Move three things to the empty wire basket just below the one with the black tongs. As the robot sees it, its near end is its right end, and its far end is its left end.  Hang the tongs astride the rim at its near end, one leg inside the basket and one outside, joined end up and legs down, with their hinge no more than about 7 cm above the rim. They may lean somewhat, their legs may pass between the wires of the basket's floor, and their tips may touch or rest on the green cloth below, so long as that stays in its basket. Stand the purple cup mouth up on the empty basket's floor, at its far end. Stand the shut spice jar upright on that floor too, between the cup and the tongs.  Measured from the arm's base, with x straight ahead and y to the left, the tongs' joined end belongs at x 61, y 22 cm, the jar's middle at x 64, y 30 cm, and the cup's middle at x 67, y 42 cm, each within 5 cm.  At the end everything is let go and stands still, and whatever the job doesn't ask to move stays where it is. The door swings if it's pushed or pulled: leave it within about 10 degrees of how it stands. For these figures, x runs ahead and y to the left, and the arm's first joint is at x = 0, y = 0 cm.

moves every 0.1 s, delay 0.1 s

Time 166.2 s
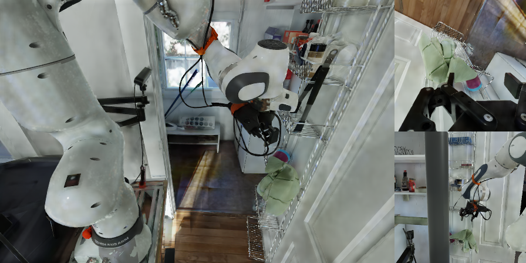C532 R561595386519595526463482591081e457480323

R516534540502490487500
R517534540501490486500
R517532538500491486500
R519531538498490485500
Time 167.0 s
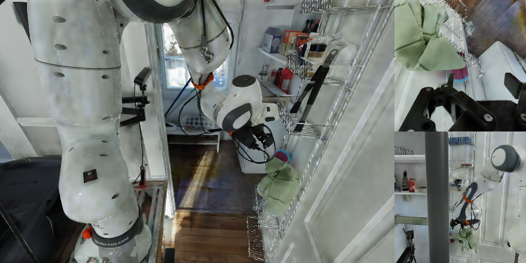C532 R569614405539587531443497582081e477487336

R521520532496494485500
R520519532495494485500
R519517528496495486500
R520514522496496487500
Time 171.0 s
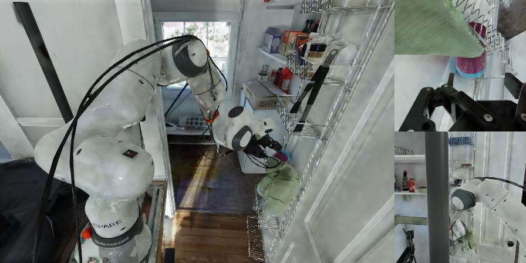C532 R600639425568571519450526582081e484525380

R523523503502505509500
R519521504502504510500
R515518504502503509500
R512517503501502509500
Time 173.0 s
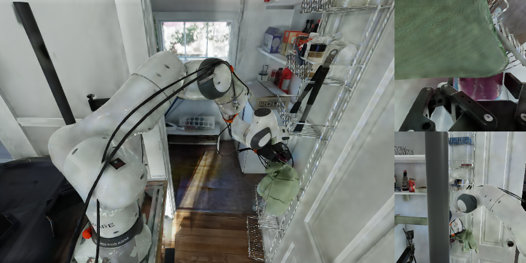C532 R612654426549586514449514585081e500535373

R503502500
R503501499
hold
hold
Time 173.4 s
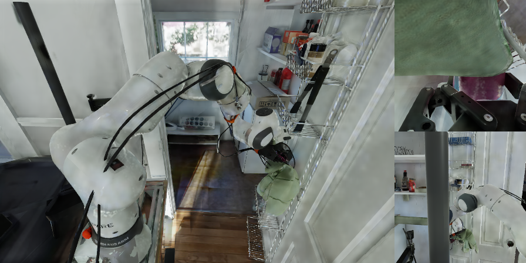C532 R613655426547587514448515584081e501535372

R498501501
R498501501
R498501501
hold
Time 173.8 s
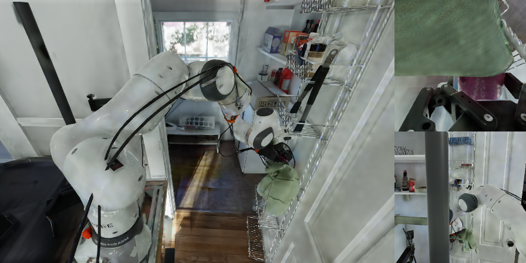C532 R613655426547587514448514584081e502535372

hold
hold
hold
R501499501499501500500
R502498502497501500500
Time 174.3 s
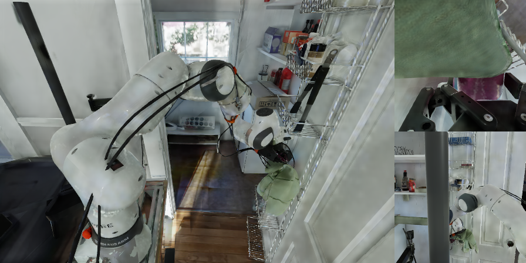C532 R612655426547587514449514585081e502535372

R504498502495501500500
R506498502494501499500
R507498503494501499500
R508499503494501498500
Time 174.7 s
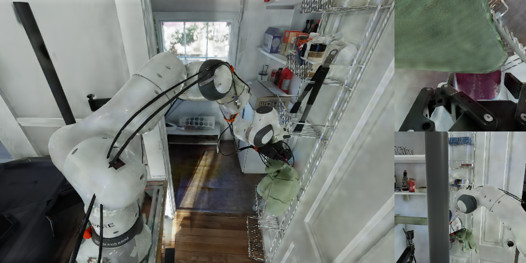C532 R612654427546588511449516585081e500536374

R507499501495501499500
R507500499497500499500
R505500498
R505500497
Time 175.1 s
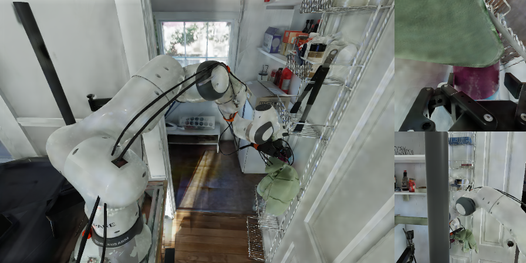C532 R613654428547588508450519584081e499538376

R505499496
R505499496
R504499497
R502500498
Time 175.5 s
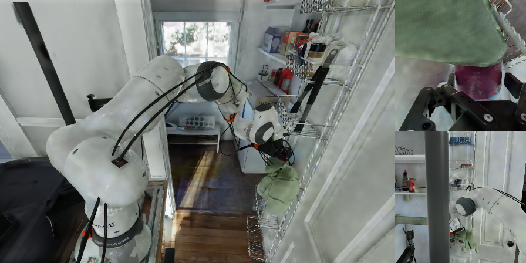C532 R614654428547588507450520584081e499538376

hold
hold
hold
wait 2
R500499500499500500460
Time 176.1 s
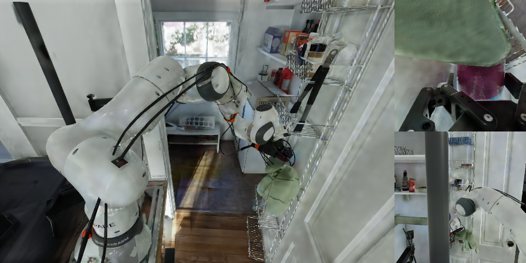C532 R614654427547588507450520584081e499539376

R500499500499500500460
R500499500500500500460
R499500501500500499460
R499500500500500499460
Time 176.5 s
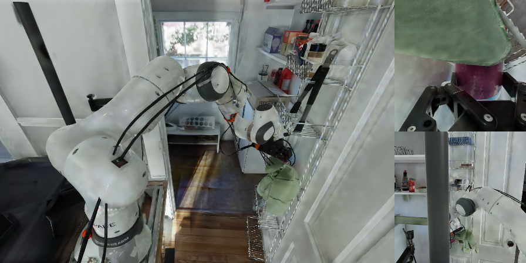C532 R614654427547588506450521584073e499539376

R500500500500500499460
R500500500
hold
hold
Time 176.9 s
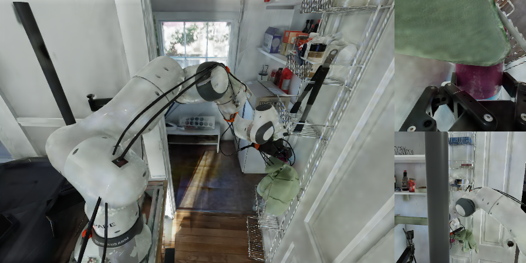C532 R614654428547588506450521584073e499539376

hold
R499499500501498499490
R499498500501495497490
R497498500502492496490
R495498499501490496490
R493498500501489497490
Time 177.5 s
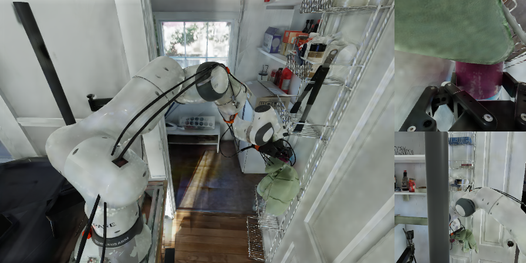C532 R615654428551586509448522582073e499539376

R492497499501488498490
R491496499501488498490
R491495498501488499490
R490493498499487498490
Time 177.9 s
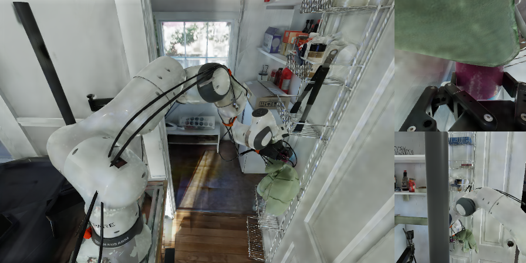C532 R616654429554583514443524578073e500539375

R489492498498486497490
R489491498497485497490
R489491498497485496490
R489491498497486496490
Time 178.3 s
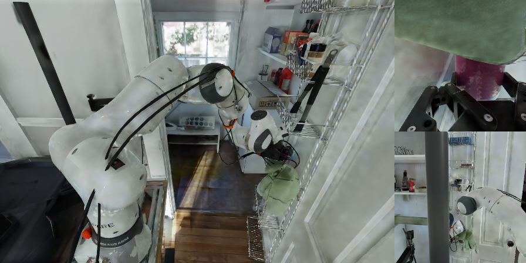C532 R616652430557579520436528572073e501538373

R489490499497487496490
R490490499497487495490
R491489500498487494490
R492487500499487493490
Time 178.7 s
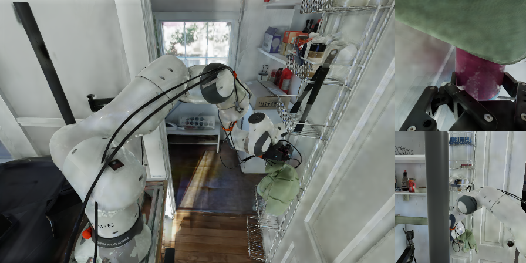C532 R615651431560576525431535563073e502538373

R494485501499488492490
R495483502500489492490
R496482503500489491490
R497480503500490490490
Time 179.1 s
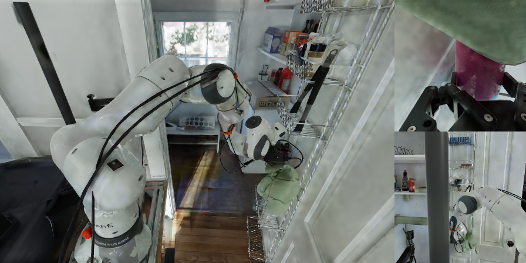C532 R615648432564570531428541556073e502538372

R499479503500491489490
R500477504500494488490
R499475506500497487490
R497474509500501489490
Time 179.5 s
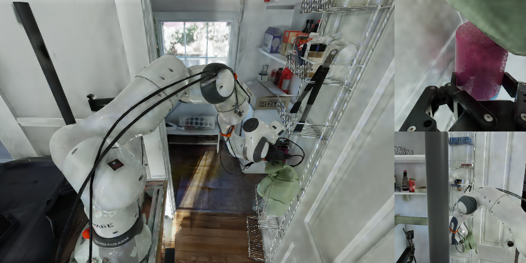C532 R615643434568563537429547552073e501538373

R494474511501505491490
R491476511501508494490
R488478508501509496490
R485480505502509500490
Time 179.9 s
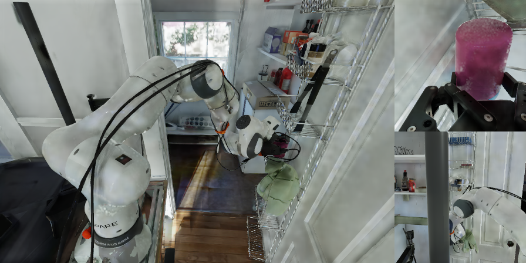C532 R613636438575556535435551556073e494539380

R482479506502508502490
R478479502503506507490
R473478498503504511490
R466477491505502517490
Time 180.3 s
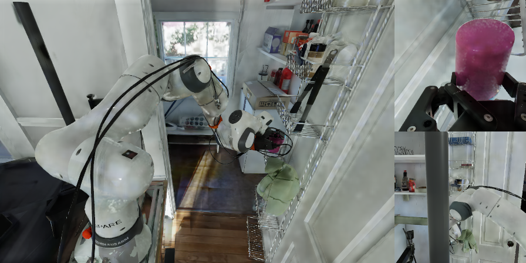C532 R609632443577555533438550561073e487537383

R459477486506500522490
R450474487508499525490
R446468489509498526490
R452469492508498522490
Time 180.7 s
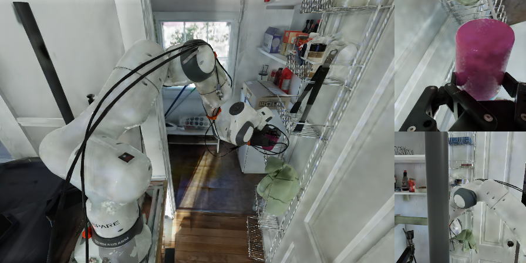C532 R601629442567565536432535564073e489524376

R447461495508499523490
R442456496508500524490
R445442495506501522490
R451426493503502518490
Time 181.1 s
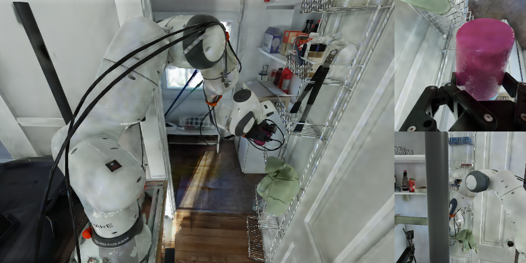C532 R589621442552574542427513567073e491508361

R464438490500501511490
R471433489497502507490
R475432489495503505490
R478425489493505504490
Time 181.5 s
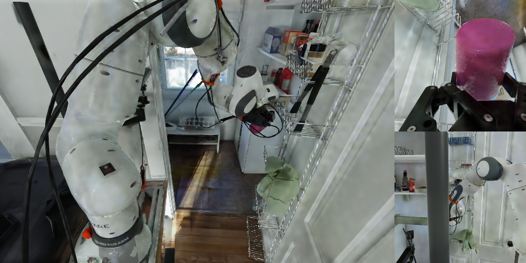C532 R583603441545579541428504570073e484496350

R480416489493506503490
R483411489495508500490
R486410489497509496490
R490421489500511489490
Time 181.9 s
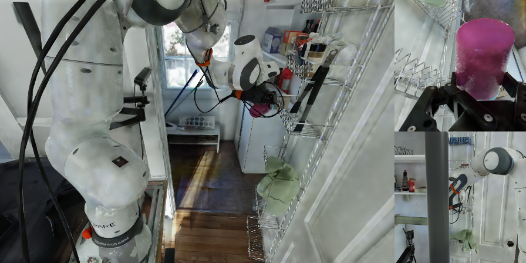C532 R580580439547582533434508575073e473488343

R491432490503512484490
R492449492506512481490
R492463493507511481490
R492473493508510480490
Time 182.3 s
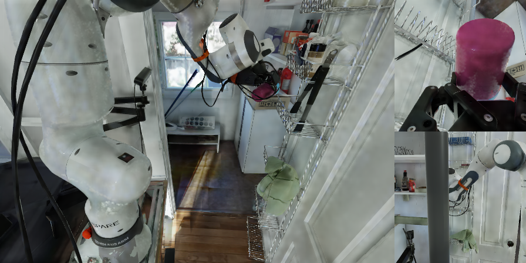C532 R580561437565570528447517583073e467484336

R492478494509509479490
R493480494510509479490
R494480495510509478490
R494479495510509477490
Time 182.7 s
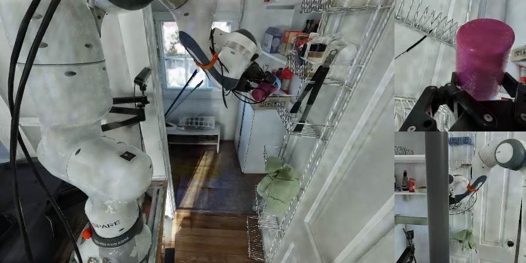C532 R581558437582552526460519589073e466483335

R494479496510509476490
R493480498510509476490
R493481499510509476490
R494483499510509476490
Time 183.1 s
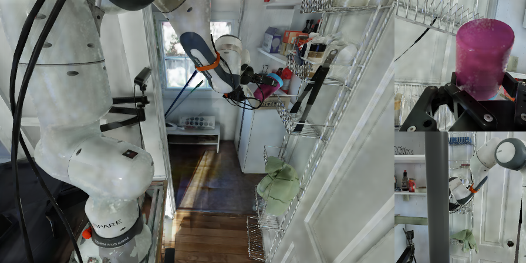C532 R582555435594528521474517595073e465483337

R496485500510509475490
R497488501509509475490
R498490503509509475490
R498490504509509475490
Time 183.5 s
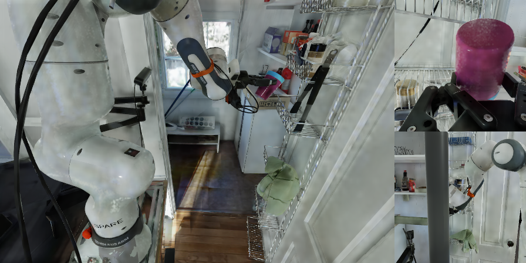C532 R582551434599502513487511599073e464485342

R498490504509509475490
R499490505508508477490
R500490506507507480490
R501492507504505486490
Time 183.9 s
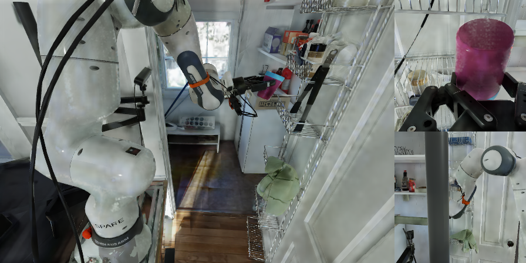C532 R581550433598478503498503600073e465489352

R501492506502503492490
R500492504501502496490
R498491502
R498491500
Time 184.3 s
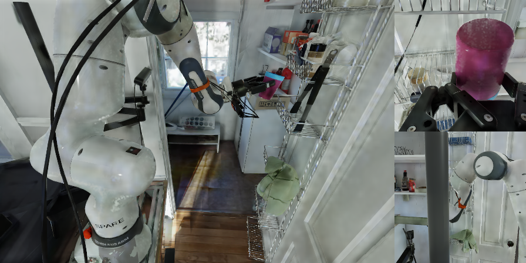C532 R582550435596470500500500600073e466493358

R497493499
R497495499
R498497499
R500498498
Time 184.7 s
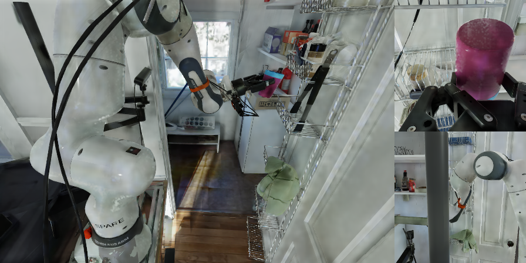C532 R581548435595469499501499600073e466493358

R501499497
R501499497
R500499498
hold
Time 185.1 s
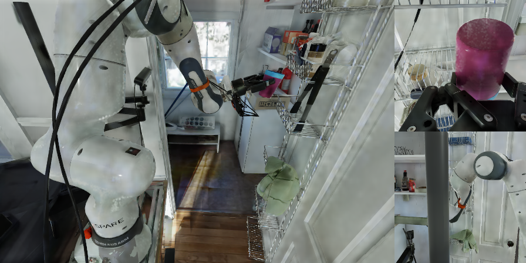C532 R581548435595469499501499600073e467493358

hold
hold
hold
hold
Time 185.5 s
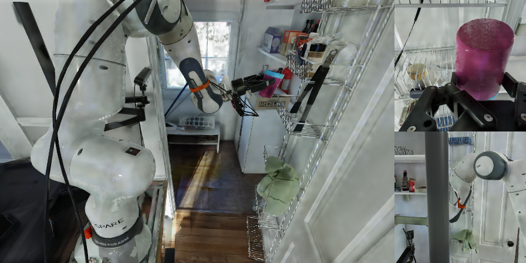C532 R581548435595469499501500600073e467493358

hold
hold
hold
R500502499
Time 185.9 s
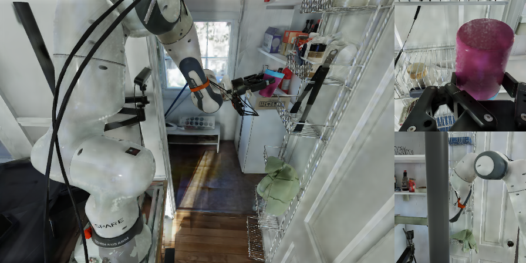C532 R581548435595469499502500600073e467493358

R500502499
R500502499
R514501497500502501490
R529499495499504501490
R543500493500505501490
R553502494500506502490
R556508497500505503490
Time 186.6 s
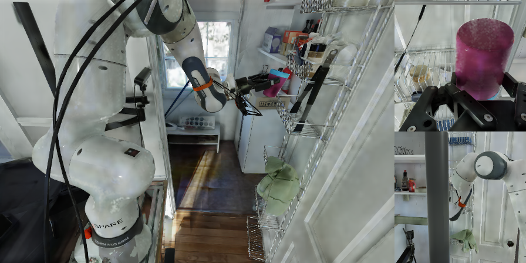C532 R587547432595470495505500600073e468493358

R556514501500505503490
R555518503500504503490
R554520504500504504490
R541517506500503502490
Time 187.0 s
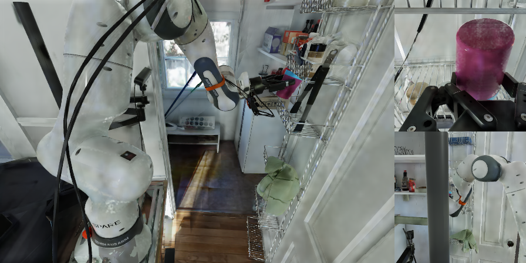C532 R601548428596475490510500600073e474496359

R530522508500503505490
R520528509500503507490
R513525510500502506490
R509524510500501506490
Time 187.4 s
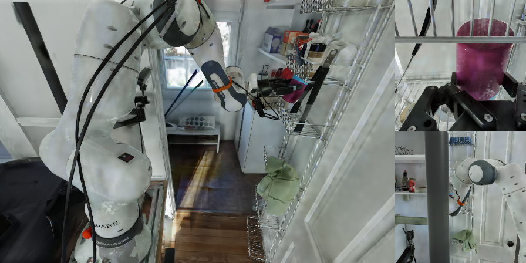C532 R608553428597482487513500599073e477499361

R506524509501501506490
R503524509501501506490
R500526510501501507490
R497528511500500507490
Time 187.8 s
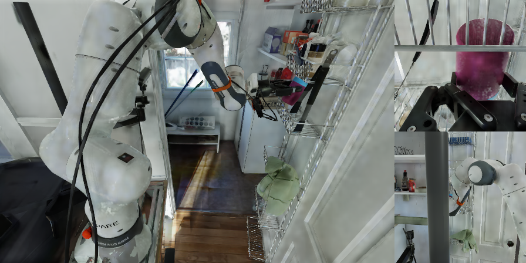C532 R609555428598486485515500599073e478500362

R494529512500499507490
R493530513500499507490
R490532513500498508490
R488534514501498508490
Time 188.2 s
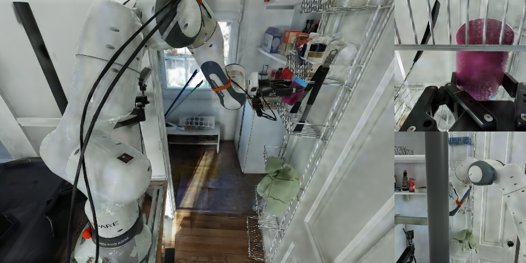C532 R609555427598489483517500599073e478500361

R486535514501498508490
R486534515501498508490
R486534515500497508490
R486534515500497507490
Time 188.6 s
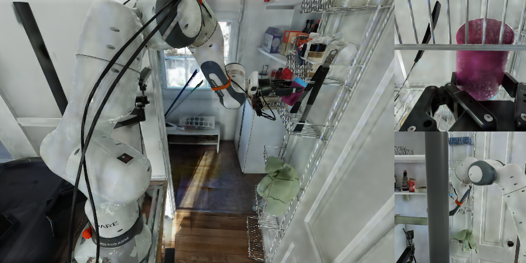C532 R609555427598490482518499598073e478500361

R486534515500496507490
R486534515500497507490
R486534515500497507490
R486534515500497507490
R486534515500496507490
R486534515500496507490
R486534515500496507490
R486534515500497506490
R486534515500497506490
R486534515501497506490
R500500500500500500490
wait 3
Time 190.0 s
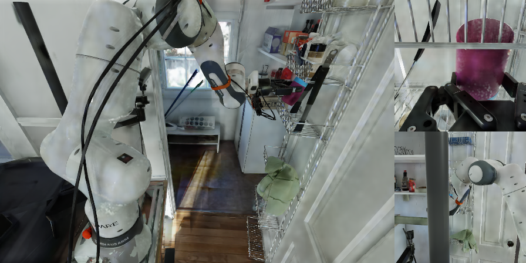C532 R609555427598491482518500598073e478500361

hold
R501502499
R501502499
hold
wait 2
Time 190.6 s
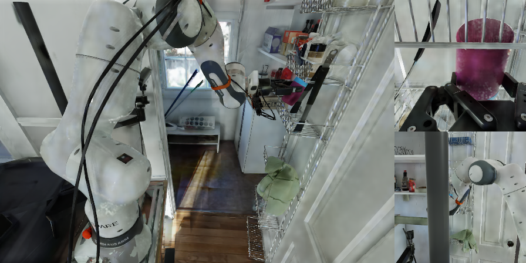C532 R609555427598491482518500598073e478500361

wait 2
R502500501499499498490
R504500502499499496490
R506500503498498494490
R508499504498498492490
R508503506498497491490
R509507508499497492490
R507513509500497494490
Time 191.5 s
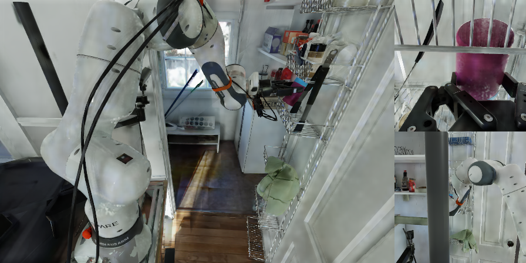C532 R610556427598488482518502598073e479500362

R506517510501497497490
R503514511502498498490
R501511512503498499490
R498508512503498500490
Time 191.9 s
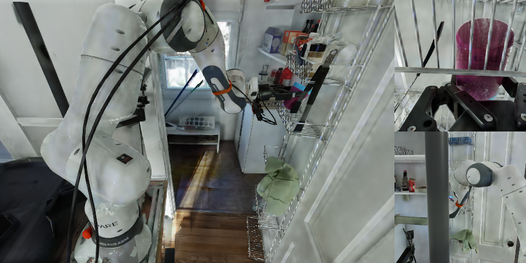C532 R610561427598488483517503598073e480502363

R497507510504498501490
R498506508504499501490
R496507508504499502490
R494508508504499503490
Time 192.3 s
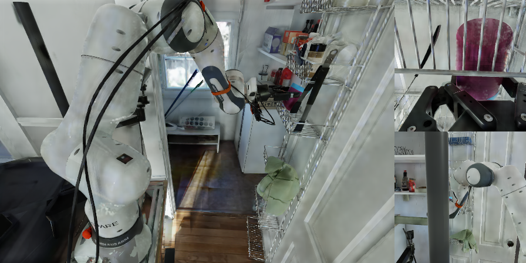C532 R609562429598489484517503599073e480502363

R495507507504499503490
R494507507503499504490
R492506507503499505490
R493505506503499504490
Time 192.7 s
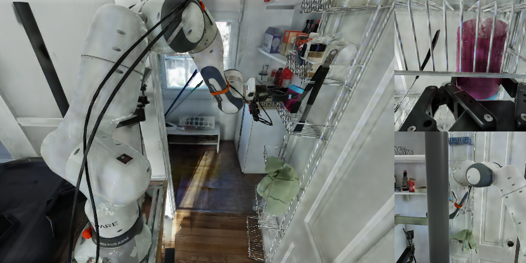C532 R608563429598491483517502599073e479502364

R494503506502499503490
R495501505502498502490
R497500503
R498500502
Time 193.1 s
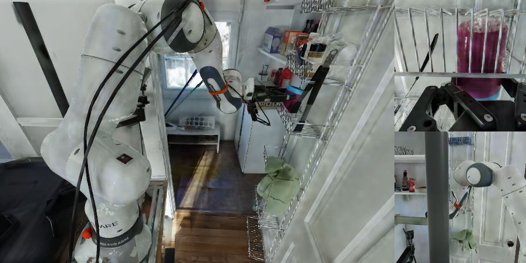C532 R607564430598493483517501599073e479502364

R498500502
R498499501
hold
hold
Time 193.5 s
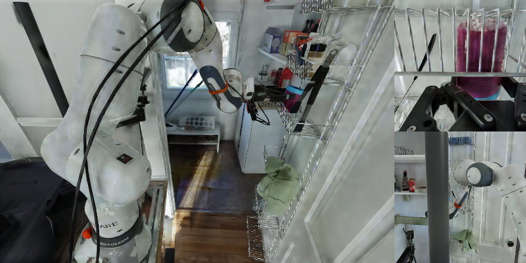C532 R606564431599494485516501599073e479502363

hold
hold
hold
hold
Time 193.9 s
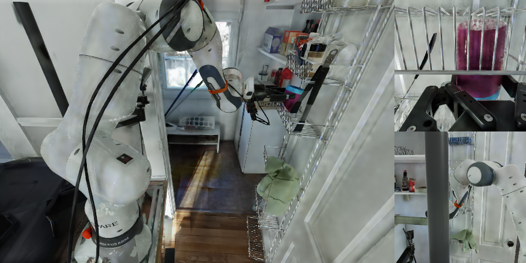C532 R606564431599495485515501599073e479501363

hold
R503502499501500500490
R506502499502500500490
R507502498503500501490
R510503498503499501490
R513503497504499501490
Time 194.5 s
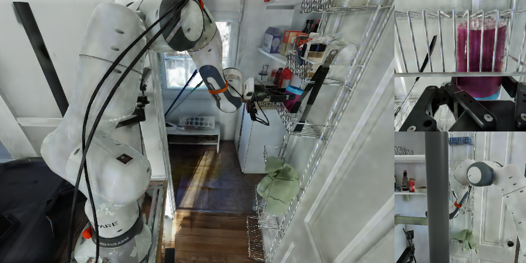C532 R606565431599496485515499599073e479501363

R514502497504499500490
R512500499
R510500501
R508500503
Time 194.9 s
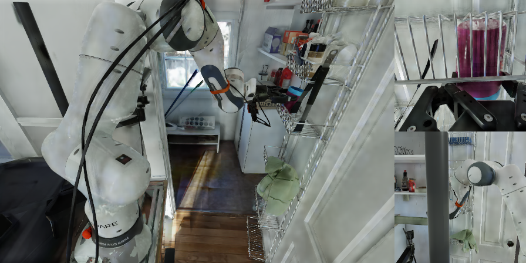C532 R608565429599497485515495599073e480501362

R508500503
R508500503
R507500503
R506500503499499499516
